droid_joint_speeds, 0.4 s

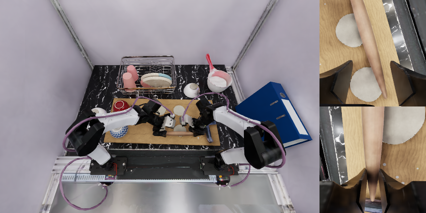R joints 21 81 42 -50 -29 -67, 169 -183 45, -14 46 -88, 99 1 -16, 21. L joints -47 93 52 -17 42 48, 176 -19 79, -21 -75 -63, -96 29 -3, 66. Camera -121 11 854, 51 1 -86, 0 -100 -1

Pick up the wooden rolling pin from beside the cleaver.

[0.02, 0.04, 0.00, 0.03, 0.01, 0.01, 0.89, 0.00, 0.09, -0.08, 0.19, 0.00, -0.01, 0.25]
